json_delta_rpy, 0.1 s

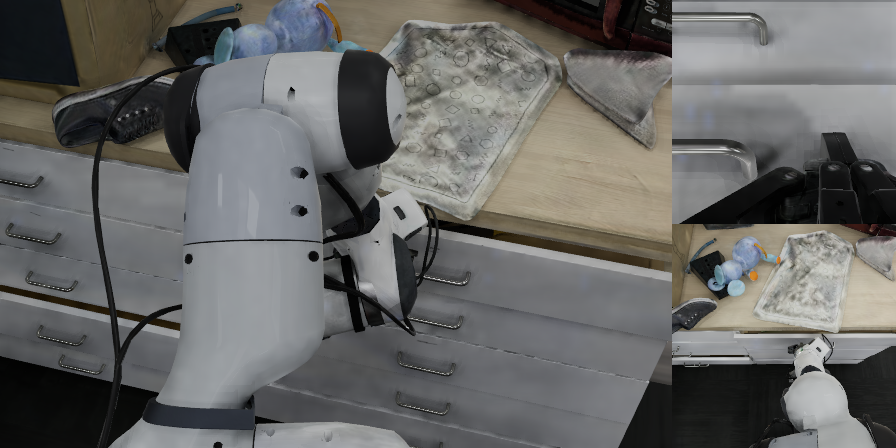R 619 -6 -118, 51 -4 -86, 8 100 0, 1. Camera -282 -122 925, 68 14 -72, 20 -98 -1

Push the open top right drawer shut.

{"arm": {"position": {"x": 2.7, "y": -0.2, "z": -0.3}, "rotation": {"roll": -0.1, "pitch": -0.2, "yaw": 0.0}, "grip": 0.00}}
